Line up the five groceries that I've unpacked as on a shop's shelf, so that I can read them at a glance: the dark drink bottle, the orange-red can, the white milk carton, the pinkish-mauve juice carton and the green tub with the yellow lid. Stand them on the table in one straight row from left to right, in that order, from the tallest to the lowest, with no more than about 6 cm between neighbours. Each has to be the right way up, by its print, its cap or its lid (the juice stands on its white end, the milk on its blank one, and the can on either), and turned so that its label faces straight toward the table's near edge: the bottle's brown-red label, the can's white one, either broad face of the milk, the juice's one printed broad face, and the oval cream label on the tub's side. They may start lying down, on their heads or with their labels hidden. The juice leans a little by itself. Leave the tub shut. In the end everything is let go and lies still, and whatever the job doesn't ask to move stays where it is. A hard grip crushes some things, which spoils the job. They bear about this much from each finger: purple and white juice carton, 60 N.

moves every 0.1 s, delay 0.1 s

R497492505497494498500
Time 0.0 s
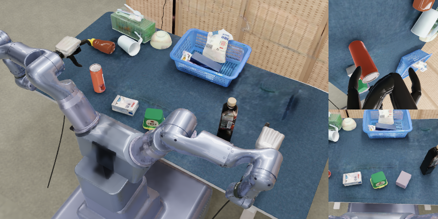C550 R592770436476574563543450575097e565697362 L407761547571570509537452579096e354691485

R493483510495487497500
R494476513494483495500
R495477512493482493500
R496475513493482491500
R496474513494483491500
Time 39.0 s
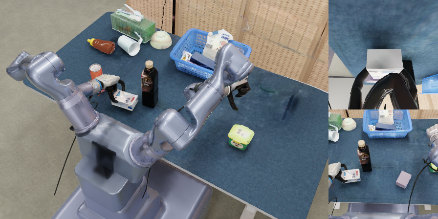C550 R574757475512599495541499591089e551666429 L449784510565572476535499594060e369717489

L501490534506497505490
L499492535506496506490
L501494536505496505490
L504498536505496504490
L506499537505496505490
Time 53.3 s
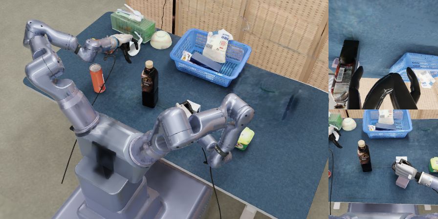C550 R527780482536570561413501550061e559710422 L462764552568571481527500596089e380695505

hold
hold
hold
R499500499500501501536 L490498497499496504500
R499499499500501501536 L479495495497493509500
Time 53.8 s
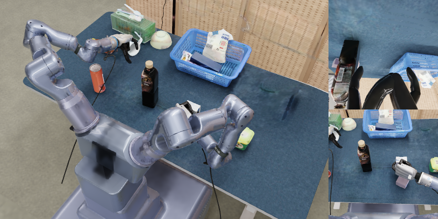C550 R527780482536570561414500551062e559711422 L460764552567572482525502597089e381692506

R499498499500500500523 L473490495494491512500
R500498499500500500506 L472486496493491513500
R498491495 L471484496493491513500
R496484492 L470485495493491512500
R497488495 L481490498496494507500
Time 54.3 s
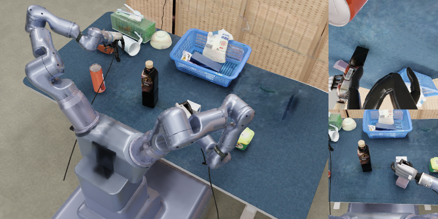C550 R526777480536570561414500551083e560709421 L445759548552583481507518598089e385679508

R500488493 L480491496497493507500
R502485489 L472492490497491511500
R502488492 L480493494499493508500
R512490488499500501505 L486497493500494507500
R521487482498500502505 L483499491500492509500
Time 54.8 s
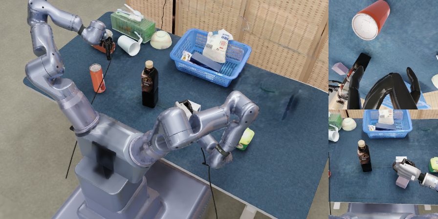C550 R527771476535571561414499550084e563704419 L435756546543589485491521597089e390673508

R524486481499500502500 L484499490500493510500
R525488481500500501505 L486500490502493509500
R529489480500500500505 L487502490503492509500
R529489481 L488504489501493510500
R529490482500501500505 L490504490501493509500
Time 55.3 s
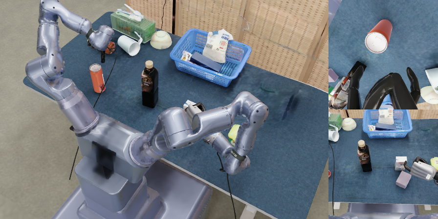C550 R542764465532573560414497550087e567697412 L427756541528596493473515595089e401676510

R530491482500501499505 L491505490502492509500
R530491482 L492505491502492509500
R530493483 L493506491502492510500
R532495482501500498500 L493506492502492510500e533504498
R531495483e505498477 L494507492501492509500e532500496
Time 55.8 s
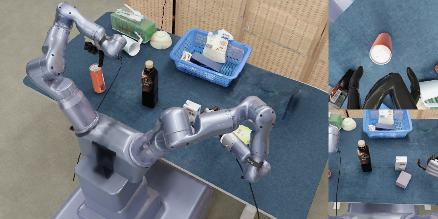C550 R555761457533572561414498550088e569694405 L423759537514599499458506591089e411681511

R526498484501501498500e505500477 L497503497500496506500
R522500487
R518502490
R514501493500500499500 Le507489497
R509501495 Le508487497
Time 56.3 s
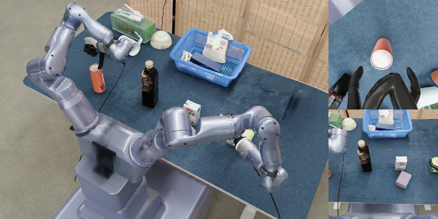C550 R566761451535571561414499551088e571696397 L422760536509600500454505589089e418680510

R507502495 L501498501
R507503496e501503487
R506503496e501503486
R507503496
R507503496501500499500 Le507489497
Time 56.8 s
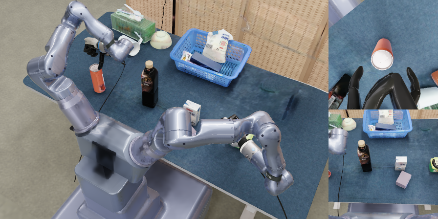C550 R569762449535571561414500551088e571698393 L422759536509600500455504589089e420678510

R506503496 Le507488497
R504502497
hold
hold
hold
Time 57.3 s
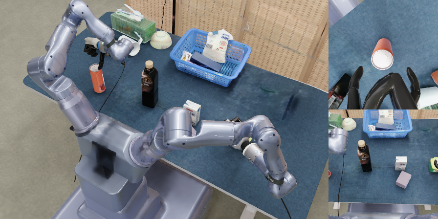C550 R571763448536570562414500550088e571700391 L422759536509600500455504589089e421676509

hold
hold
hold
hold
hold
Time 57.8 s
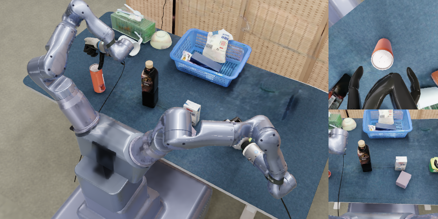C550 R571763448536570562414500550088e571700391 L422759536509600500455504589089e423677509

L498505497500495504500
L495511495500491508500
L497517495499494507500
L499519497499497504500
L500517499e511510497
L500514499e508506497
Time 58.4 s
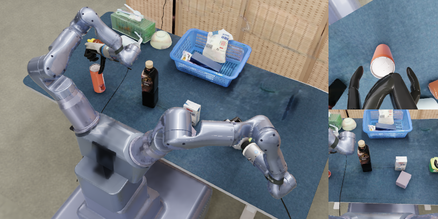C550 R571763448536570561414500550088e571700391 L421767535500600500446500584089e429683508

L500511499
L500510499
L500506500500500500460
L500502500500500500460
L500501500500500500460
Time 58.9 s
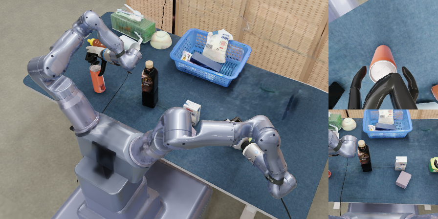C550 R571763448536570561414500550088e571700391 L421770534500600500446500584055e430685507

L499501500500500500460
L499501500500500500460
L500501500500500500460
L500501500500501500460
L500495500
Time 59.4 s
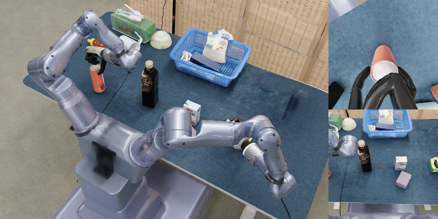C550 R571763448536570561414500550088e571700391 L421770535500600500446500584055e430685507

L500490500
L500481500
L500475501
L500482502
L499492502
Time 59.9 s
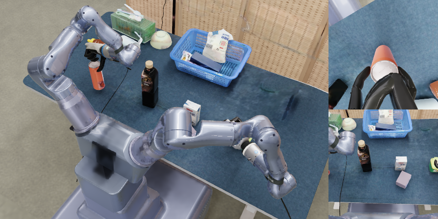C550 R571763448536570561414500550088e571700391 L421763534501600500447501585055e429681507

L499497500
L500498500e504496498
L500498501e504496498
L500497502
L499497501
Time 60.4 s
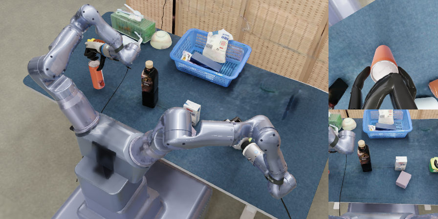C550 R571763448536570561414500551088e571700391 L421763534501600500447501585055e429679507

hold
hold
hold
hold
L510499499500507500490
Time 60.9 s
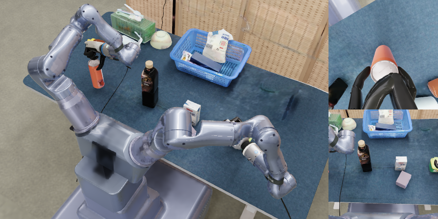C550 R571763448536570561414500551088e571700391 L421763534500600500447500585055e430678507

L521498498500514500490
L526497499500518500490
L525497500500520500490
L525496501500520501490
L526494503500519501490
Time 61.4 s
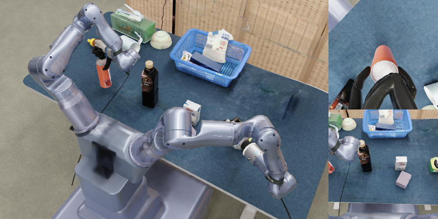C550 R571763448536570561414500551088e571700391 L433761534500600500475500597055e433676505

L529493504500519500490
L531493505500520500490
L533492505500520500490
L535491505500519500490
L521494503501511500490
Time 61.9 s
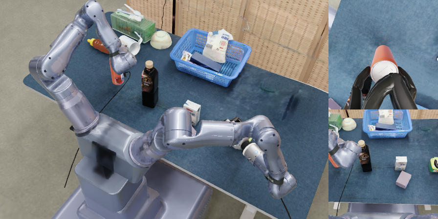C550 R571763448536570561414500551088e571700391 L448757536499600500509500600055e436671503

L521494503501511499490
L528493504500515501490
L526493504500512500490
L525493503500511499490
L530492504501514500490
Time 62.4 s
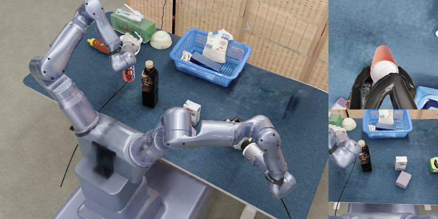C550 R571763448536570561414500551088e571700391 L462754538499600500532500595055e436667501

L527493503501512499490
L525493502500512499490
L530492502500515500490
L527492502501512499490
L527492501501512499490
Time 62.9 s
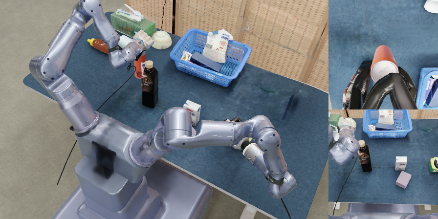C550 R571763448536570561414500551089e571700391 L474751538500600501551499586055e435664501

L531491501500515500490
L527492500500512499490
L526492499500512499490
L532491497501515500490
L524492498501511499490
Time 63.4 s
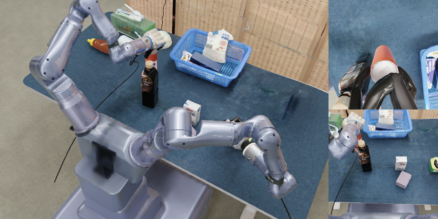C550 R571763448536570561414500551089e571700391 L488747537499600502571499571055e432661500

L523493495500512499490
L529493492500517500490
L532492488500519500490
L529493485500519499490
L525495481500519499490
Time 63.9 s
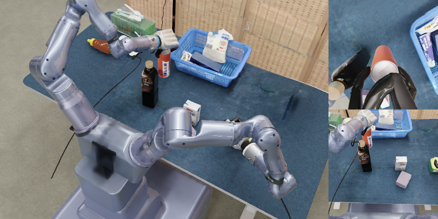C550 R571763448536570561414500551089e571700391 L502744532500600502588499548055e429659501

L520498479500519500490
L515501475499519500490
L512502472499519500490
L507506469499519500490
L504509467500520500490
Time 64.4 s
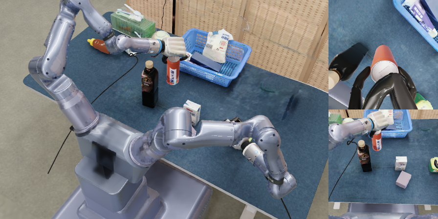C550 R571763448536570561414500551089e571700391 L509745519500600501599500515055e422661504

L499514467499518500490
L496517467499517500490
L496513476499512500490
L495516479499511501490
L495520478499514500490
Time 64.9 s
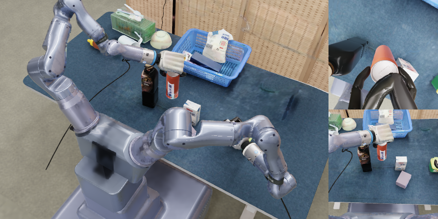C550 R571763448536570561414500551089e571700391 L507752505500600501599500488055e415669509

L495519480499512500490
L497519490499507500490
L500519494500505500490
L499519495500504500490
L500512496
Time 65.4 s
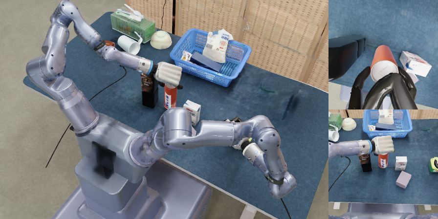C550 R571763448536570561414500551089e571700391 L505763499499600500596501473055e410680511

L501510498
L501509499
L501509500
L501508500
L501505499
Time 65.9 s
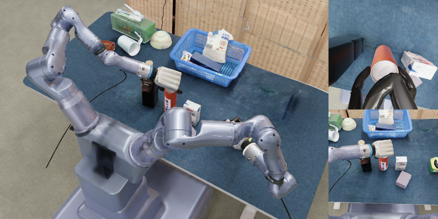C550 R571763448536570562414500551089e571700391 L505767499499600500596501473055e410685512

L500505499
L501505500
L501507500
L501504500
hold
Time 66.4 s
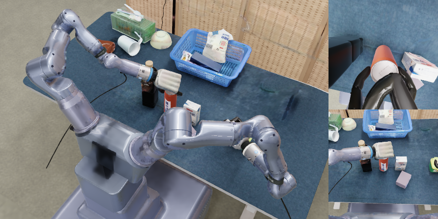C550 R571763448536570562414500551089e571700391 L505770499500600501596500473055e410688512

hold
hold
L500501499499500500533
L500500499499500500533
L500498499499500500522
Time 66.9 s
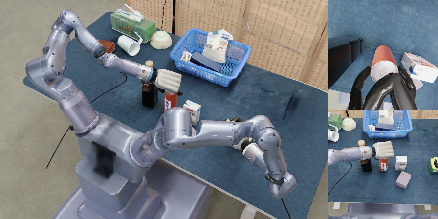C550 R571763448536570562414500551089e571700391 L505770499500600500596500473074e410687512

L500496499500500500507
L500488500
L500480500
L497480494503504498500
L493484488505508495500
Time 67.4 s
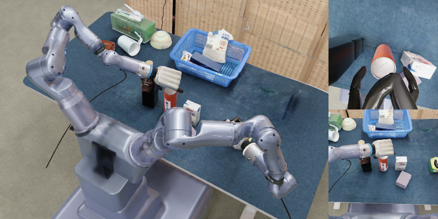C550 R571763448536570562414500551089e571700391 L505764498501600502596500471076e408686512

L489495477506511493506
L487503470507512492506
L491505474504508494505
L495510476503507496509
L499514472505510496508
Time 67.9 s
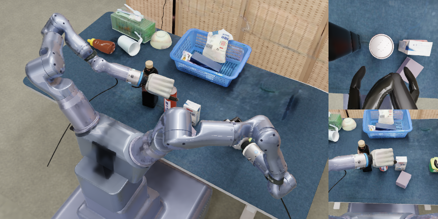C550 R571763448536570562414500551089e571700391 L501764487514598512589493454081e400694511

L498518466505511496505
L501520469505510496508
L504522470505511497508e511523495
L506523471505511498505e516519495
L504514482503507499500
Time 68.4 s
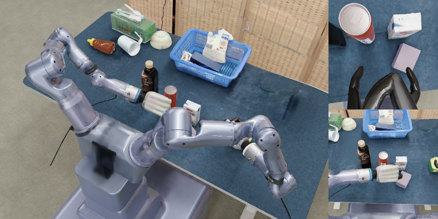C550 R571763448536570562414500551089e571700391 L502774471523596518577494437087e402706508

L505513484503507499505
L507515484505509498505
L507516483504509498500
L506513488503507498500
L504508492503505499500
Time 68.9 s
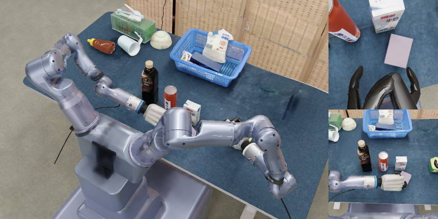C550 R571763448536570562414500551089e571700391 L505781464528594520568495427088e409711507

L503507494503504499500
L503507494502505499500
L503506494502505499500
L503505495502504498500
L503505495501504499500
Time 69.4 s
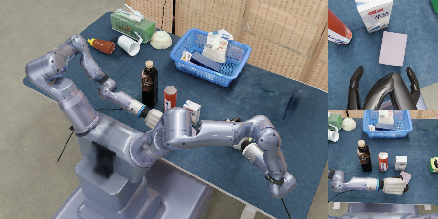C550 R571763448536570562414500551089e571700391 L506784461532592521563496422089e414711506

L503506495502504499500
L503505495502504499500
L501504496
hold
hold
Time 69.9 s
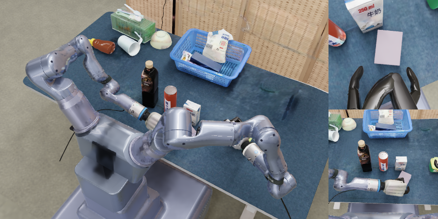C550 R571763448536570562414500551089e571700391 L507786460533592521559497419089e419712505

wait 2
L504509497503506497500
L509518494505511495500
L509520498504508497500
L509518502501503499500
L507514503
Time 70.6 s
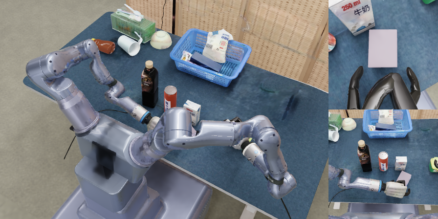C550 R571763448536570562414500551089e571700391 L511794459539590521551498414089e425715502

L505511502
L503506501501500499460
L501502500501500500460
L500500500500500500460
L500499500500500500460
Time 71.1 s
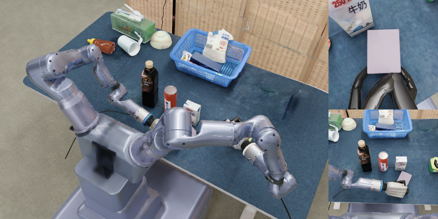C550 R571763448536570562414500551089e571700391 L512797459539589522551499414059e427717500

L500499500500500500460
L500499500500500500460
L501494501
L501488501
L501481501
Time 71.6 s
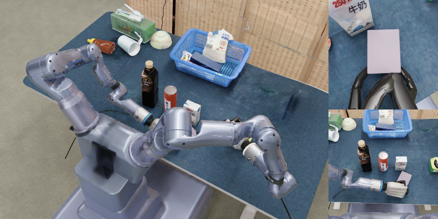C550 R571763448536570562414500551089e571700391 L512795459539590522550499414059e427715501

L501477500
L501484501
L501494501
hold
hold
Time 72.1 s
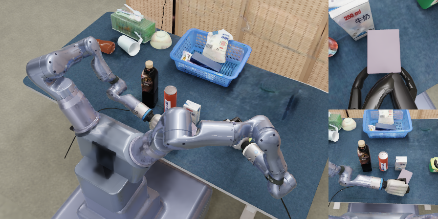C550 R571763448536570562414500551089e571700391 L512789459539589522550499414059e426710504

hold
L503492497496497504490
L505485494491494509490
L506483492488493511490
L504487493488494511490
L503489493488494511490
L503489493487495510490
